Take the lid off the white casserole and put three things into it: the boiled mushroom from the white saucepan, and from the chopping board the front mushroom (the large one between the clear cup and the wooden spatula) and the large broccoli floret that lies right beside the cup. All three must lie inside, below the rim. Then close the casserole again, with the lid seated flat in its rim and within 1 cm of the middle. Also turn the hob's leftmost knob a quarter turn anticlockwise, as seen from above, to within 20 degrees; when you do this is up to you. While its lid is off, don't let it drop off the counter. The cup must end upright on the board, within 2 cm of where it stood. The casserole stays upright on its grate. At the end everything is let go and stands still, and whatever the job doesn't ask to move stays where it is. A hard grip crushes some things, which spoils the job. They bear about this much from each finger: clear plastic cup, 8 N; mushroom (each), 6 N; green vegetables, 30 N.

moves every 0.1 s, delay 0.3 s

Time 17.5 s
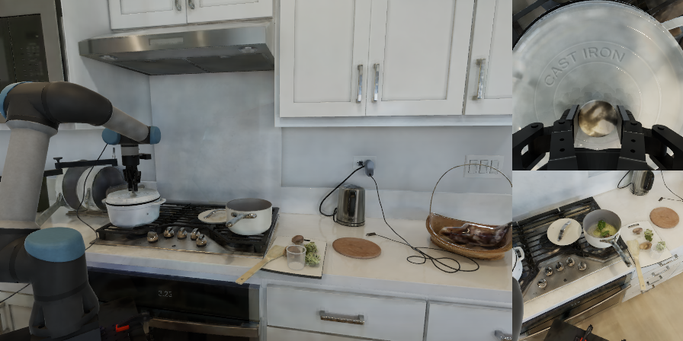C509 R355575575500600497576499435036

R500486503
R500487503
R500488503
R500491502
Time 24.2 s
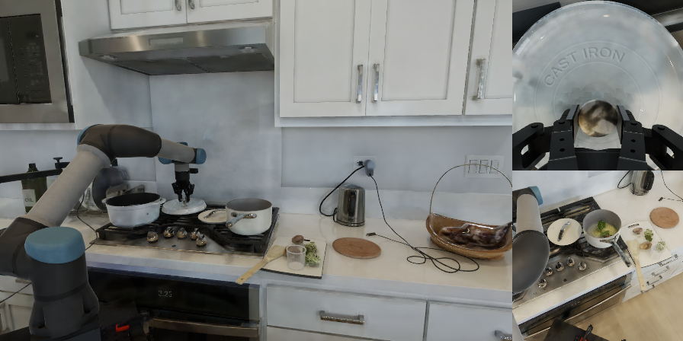C509 R402602618500600500591500458036

R500510499
R500500500
R500500500500500500490
hold
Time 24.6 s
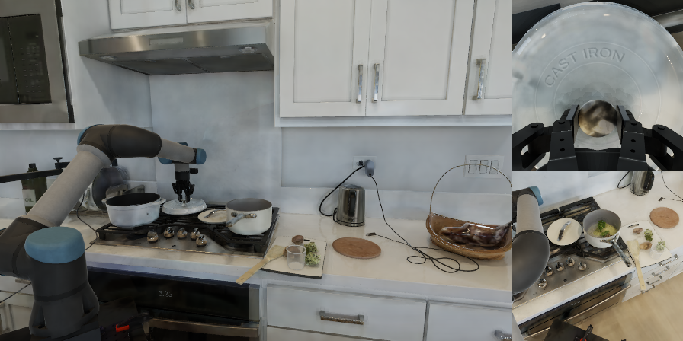C509 R402602618501600501591500458036

hold
hold
R500500500500500500533
R500500500500500500533
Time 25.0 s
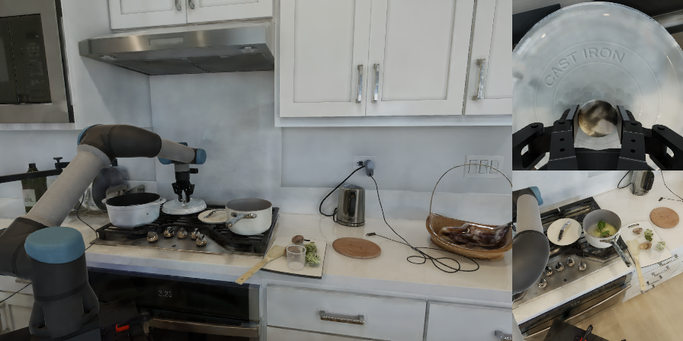C509 R402602618501600501591500458036

R500500500500500500533
R500500500500500500533
R500500500500500500529
R500500500500500500514
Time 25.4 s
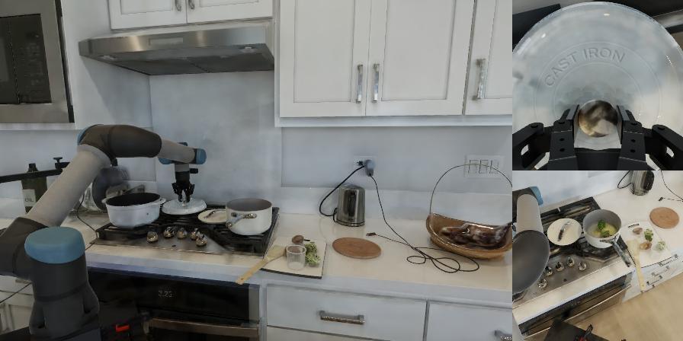C509 R402602618501600501591500458038

hold
hold
hold
hold
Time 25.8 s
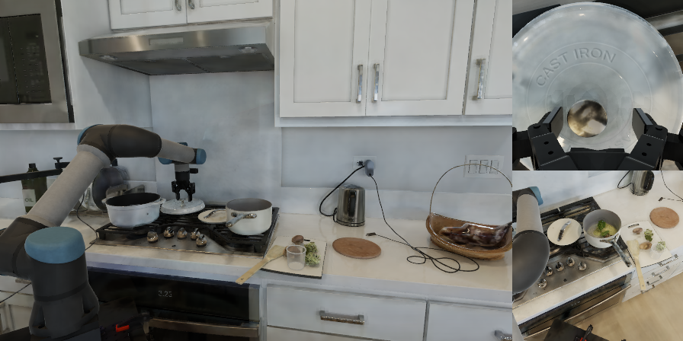C509 R402602618501600501591500458069

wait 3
R500496500
R500491500
R500467500
R500445500
R500433500
R500429500
R500438500
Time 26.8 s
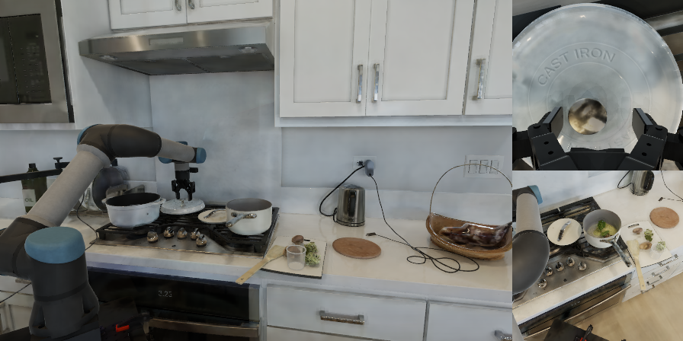C509 R402599618501600501591500458069

R500449499
R500463499
R500474499
R500483500
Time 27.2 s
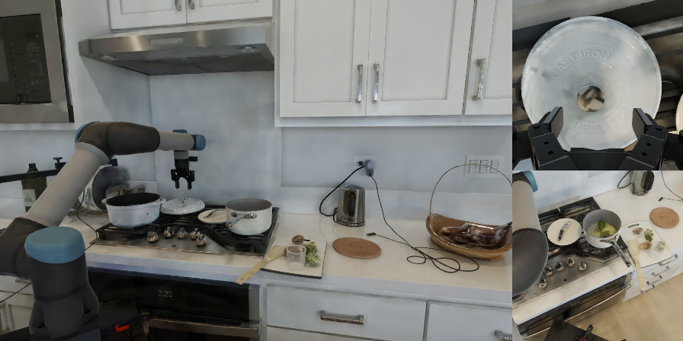C509 R403584618501600501591500458069

R500490500
R500494500
R500497500
R500498500
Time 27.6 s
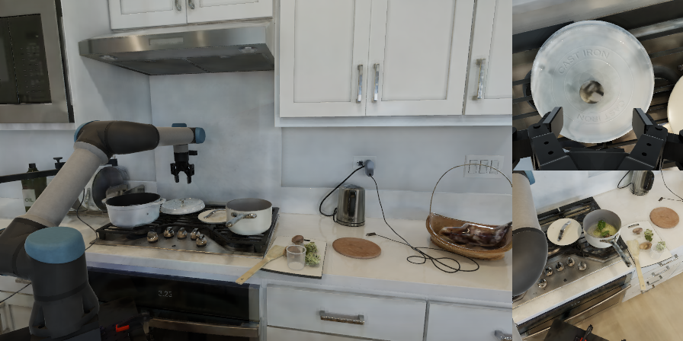C509 R403577618501600501591500458069

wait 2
R506499497
R523500489499498499500
R549501477497496499500
R579502461495493498500
R607504443493490498500
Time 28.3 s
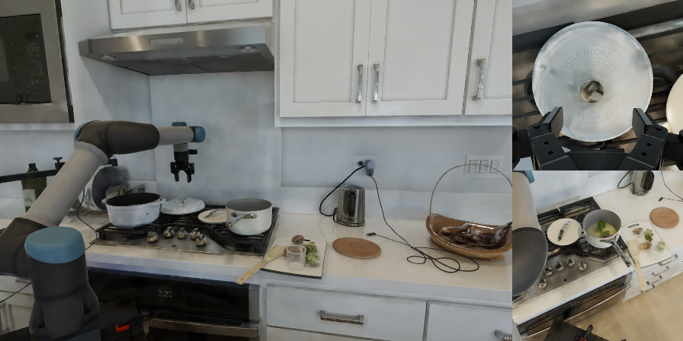C509 R403576618501600501591500458069

R590504450493491498500
R604505434492490499500
R615505418490488500500
R593505431492490500500
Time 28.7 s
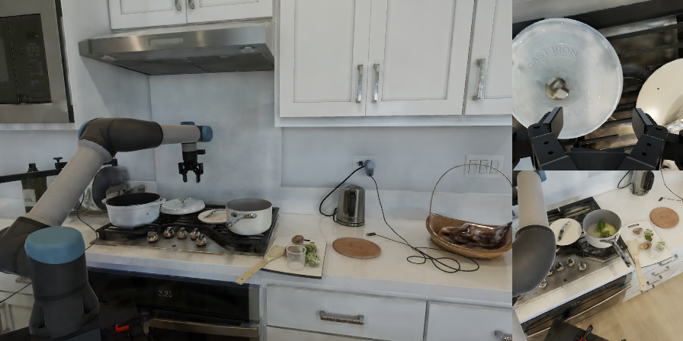C509 R422576609502600497593497464069

R604505413490488501500
R576505433493491501500
R586505416491490502500
R591506401490489504500
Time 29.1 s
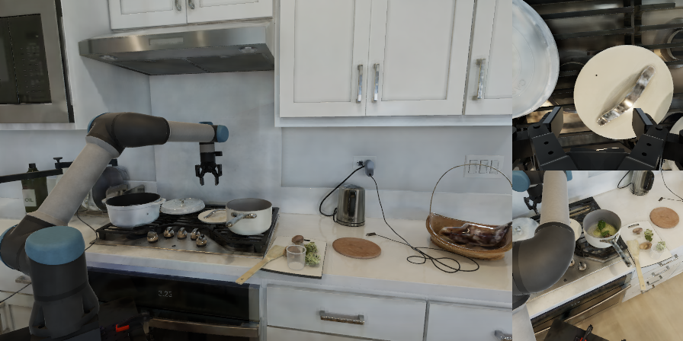C509 R444576595504600491596494472069

R573505417492491503500
R575505405491489505500
R570505401491489506500
R566505399491489506500
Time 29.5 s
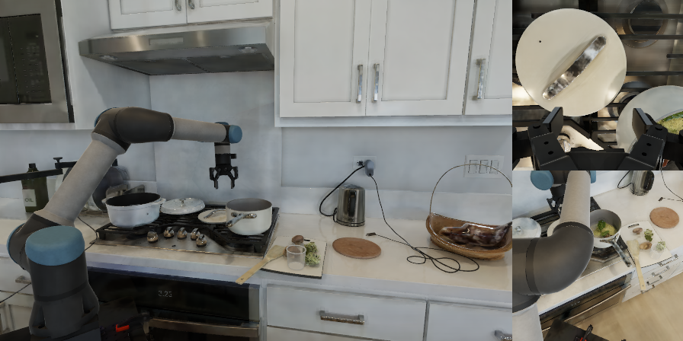C509 R465577576503599485598494480069

R557505406492490506500
R542505425494492505500
R527504449496495504500
R515503469498497503500
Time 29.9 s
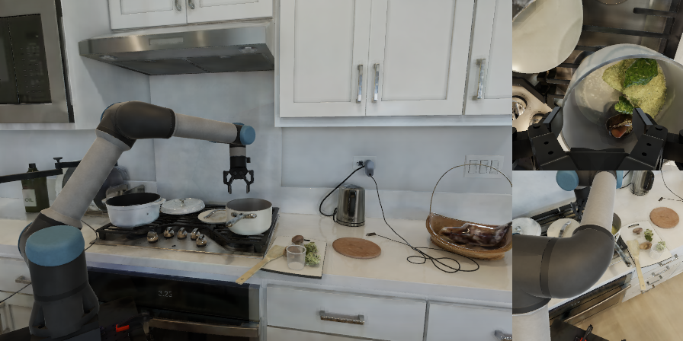C509 R482577554501598478599496490069

R508503483
R504503491
R502503495
R501503497
